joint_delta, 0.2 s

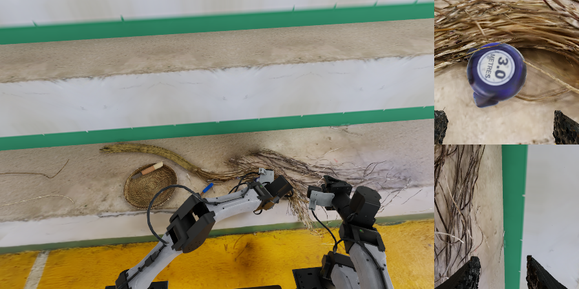R joints -22 34 18 -5 -19 -97, 273 -373 180, 94 -4 -34, 34 -2 94, 39. L joints -64 143 118 -36 -32 -42, 338 -166 49, 66 -14 -73, -23 -97 -2, 82. Camera -112 31 846, 67 -3 -74, -7 -100 -3

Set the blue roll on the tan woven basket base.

R500500500500500500501 L503489517483477491501
